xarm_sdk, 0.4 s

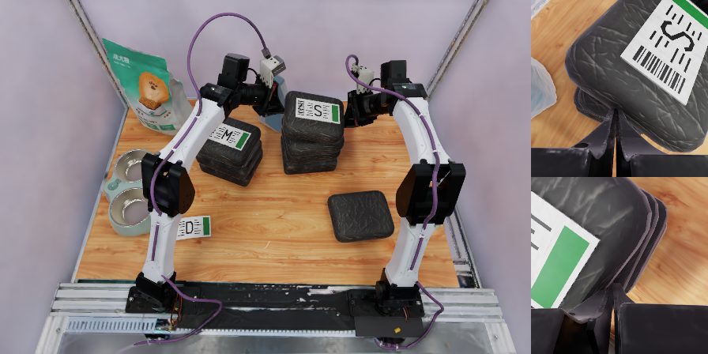R 480 -209 195, 45 56 -69, 52 -80 -31, 0. L 499 -20 237, 35 -83 -43, -85 -48 22, 0. Camera -156 6 947, 51 2 -86, 2 -100 -1
right.set_servo_cartesian([480.3, -209.4, 195.3, -155.8, -40.5, 16.8])
right.set_gripper_position(0)
left.set_servo_cartesian([499.2, -20.1, 237.0, 153.2, -61.0, -37.0])
left.set_gripper_position(0)

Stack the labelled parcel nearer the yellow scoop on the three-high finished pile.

right.set_servo_cartesian([490.3, -193.5, 199.2, -155.6, -45.3, 18.5])
left.set_servo_cartesian([477.9, -42.1, 216.6, 147.3, -60.3, -38.3])
